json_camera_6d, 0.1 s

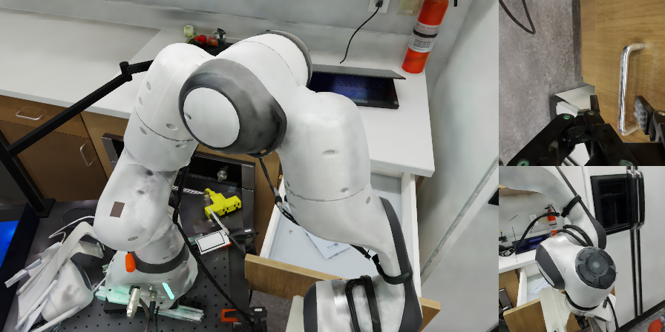R 197 354 846, 16 11 98, 23 -97 7, 40. Camera 875, 0 -70 -72
{"arm": {"position": [0.197, 0.354, 0.846], "rotation": [-0.960, -0.213, 0.181, 0.229, -0.971, 0.072], "gripper": 0.040}}

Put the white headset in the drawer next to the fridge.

{"arm": {"position": [0.189, 0.320, 0.799], "rotation": [-0.976, -0.145, 0.163, 0.166, -0.978, 0.128], "gripper": 0.081}}
